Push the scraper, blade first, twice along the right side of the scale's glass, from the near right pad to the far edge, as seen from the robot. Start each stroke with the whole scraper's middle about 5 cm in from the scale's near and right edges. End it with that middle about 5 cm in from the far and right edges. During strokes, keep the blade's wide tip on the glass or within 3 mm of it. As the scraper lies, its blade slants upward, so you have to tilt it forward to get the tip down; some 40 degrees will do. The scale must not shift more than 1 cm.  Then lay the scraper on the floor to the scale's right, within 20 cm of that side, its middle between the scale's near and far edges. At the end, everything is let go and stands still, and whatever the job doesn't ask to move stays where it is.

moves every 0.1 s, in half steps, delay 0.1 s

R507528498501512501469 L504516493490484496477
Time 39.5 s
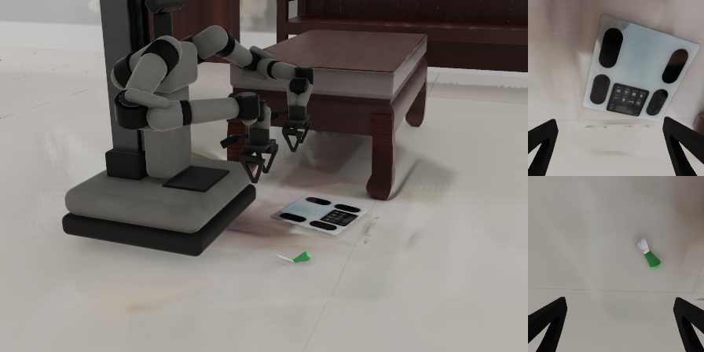C520 R497652644502600497534502594083e419596613 L528655729502600501528498596083e485596803

R517550494503522500469 L508530483480470492477
R522582494504534501483e506532508 L502550480473460491488
R528596494504542501500e510536512 L501560479470452491500e461510532
R528600494504544501500 L501564479469450490500e464508529
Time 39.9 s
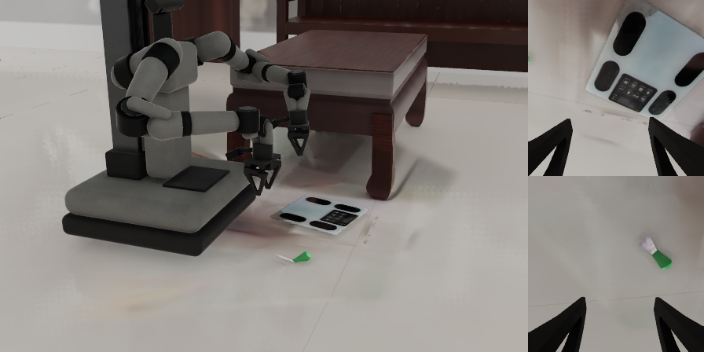C520 R499667642499600497553503585057e420602615 L531662725511598485502515599064e480599807

R535596495504544498500 L507558481470452488500
R530604495504542501500 L501560476467452491500
R531600496506542500500e521554531 L504558476467450488500
R532598498506542500500e522550532 L502558474467450488500
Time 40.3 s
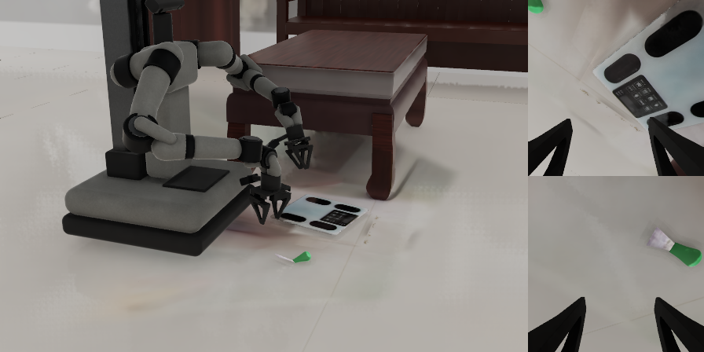C520 R505688640498600501578501563057e422614620 L534674721529591472470537588064e473607809

R527600498504540501500 L502556469464450491500
R521588507504530498500 L505552466463450490500e450590472
R510586510504522498500 L502554466463450490500e445592459
R510544504503512497500 L506548476469456490500
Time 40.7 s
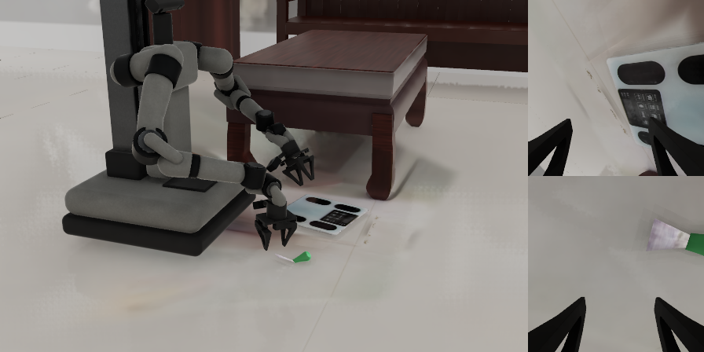C520 R507707640496600503590502544057e425623626 L535685715549579464447560561064e463623805

R511508503 L506540476473460491500
R513492498 L505520486484478496500
R515490495 L497506489492494500500
R514490497
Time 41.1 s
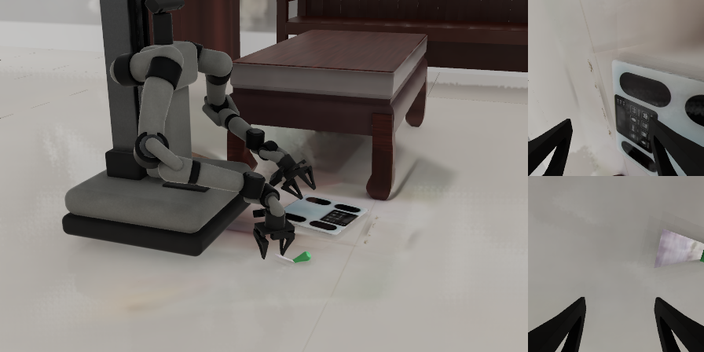C520 R506711641495600504590503543057e425625628 L536690713558573465441568543064e456634799

R513492498 L501496496
R510494498 L501496496
R506496500 L501496496
hold
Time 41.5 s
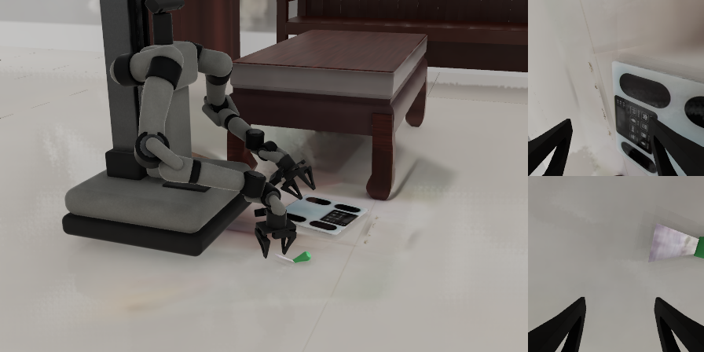C520 R507710640497600504591501542057e426625628 L536690713559573465441568543064e455634799

hold
R503526500
R504554498
R493566507
R488562519
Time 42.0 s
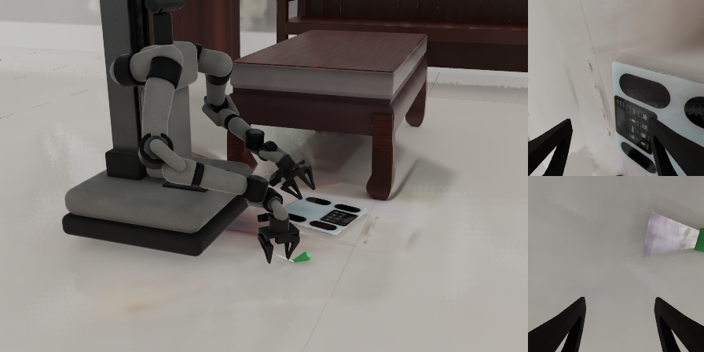C520 R510716639499600502591500541057e428627631 L536690713558573465441568543064e455634799

R477538544
R466516559
R468506569
R469508562
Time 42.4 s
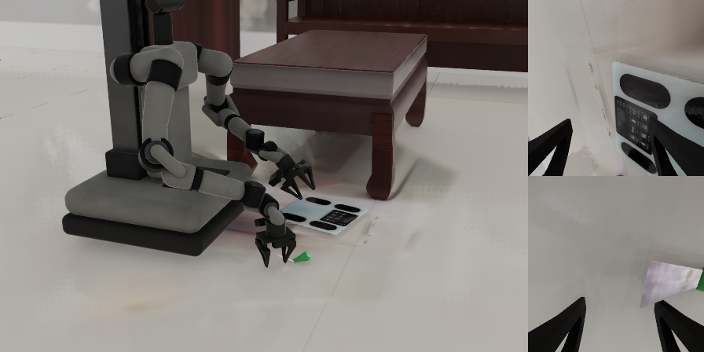C520 R507720651500600504591498542057e426631634 L536690713558573464441568543064e455634799

R478508561
R486506564
R502506565
R513502570
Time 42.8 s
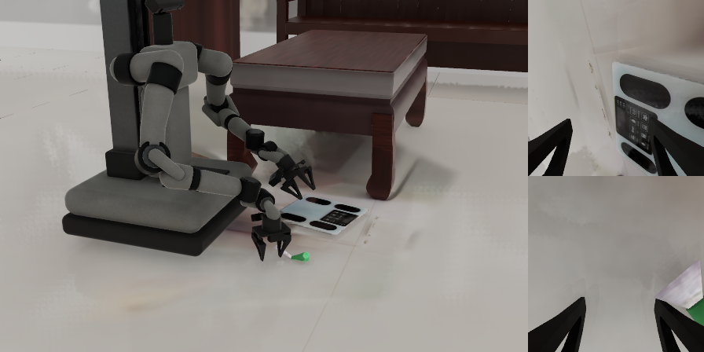C520 R506721662500600503591499542057e426634637 L536690713558573464441568543064e455634799

R520496560
R520494552
R512468528504502504500
R507440513512504508500
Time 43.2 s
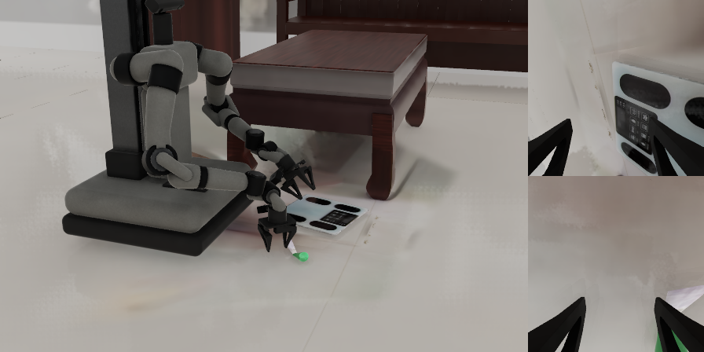C520 R509718672498600506591500541057e430636641 L536690713558573464441568543064e455634799

R534448508529510513500
R559472501541518517500
R557488510546518519500
R552486527546512516500
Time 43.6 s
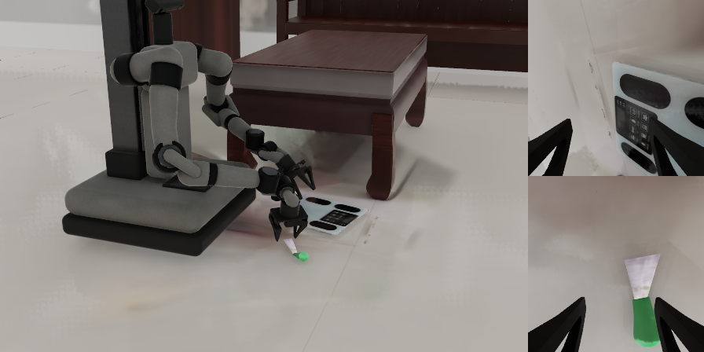C520 R519710671491594531595500530057e437634642 L536690713558573464441568543064e455634799

R530490523524506509500e553480517
R506498514507500504500e521486501
R499498507
R494504500
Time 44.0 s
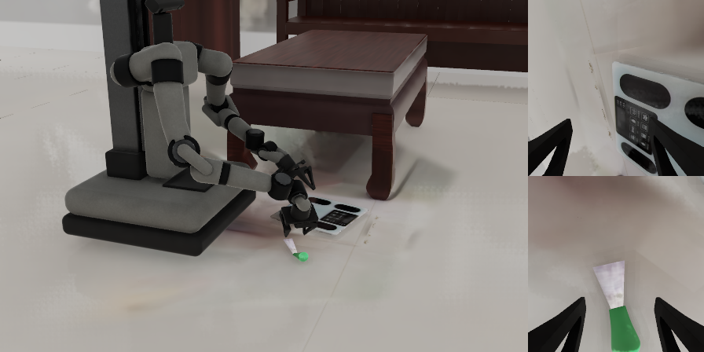C520 R523709674488590542596500527057e445632645 L536690713558573464441568543064e455634799

R493506502
R493506502
R496502502
hold
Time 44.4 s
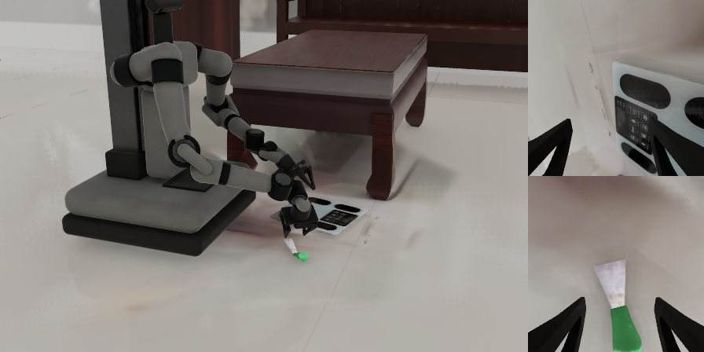C520 R523709674487590542596501527057e445632645 L536690713558573464441568543064e455634799

hold
hold
R490524507500492500500
R482546513500486500500
R485548516500490500500
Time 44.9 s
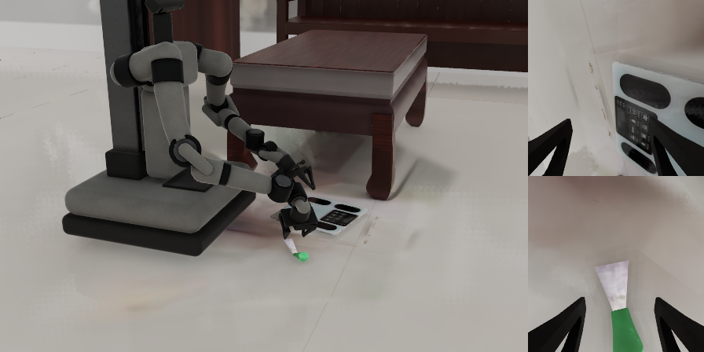C520 R521715675485590541595501532057e447632647 L536690713558573464441568543064e455634799

R495536517
R502522513
R503510506
R504504501
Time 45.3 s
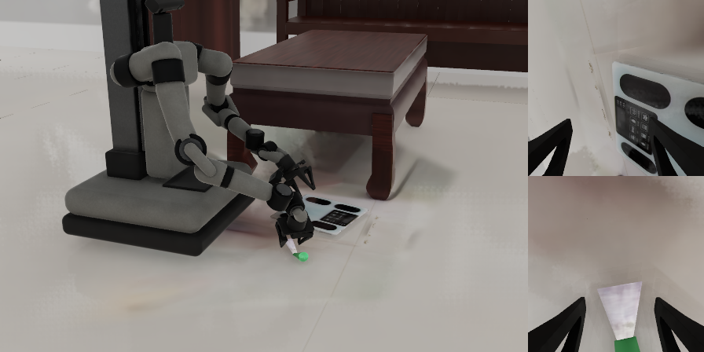C520 R520719677484590541594501533057e449632650 L536690713558573464441568543064e455634799

hold
hold
R503498497
R503498497
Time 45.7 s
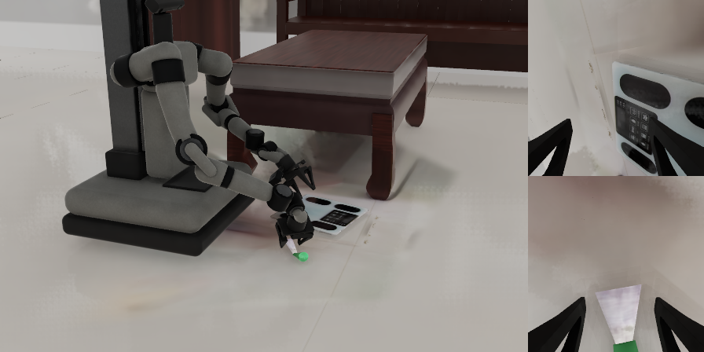C520 R520720677484590541594501533057e449632650 L536690713558573464441568543064e455634799

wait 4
R504500501499498499460
R509500503499498499460
R512500508500500500460
R512500508501502501471
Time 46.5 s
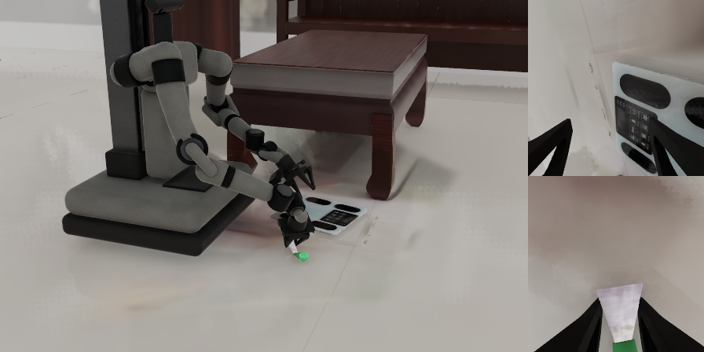C520 R521720678484590541594501534029e450632651 L536690713558573464441568543064e455634799

R507500507501500501471
R504500504500500500471
R503474503500506500490 Le513490504
R501446501500510503490 Le513490504
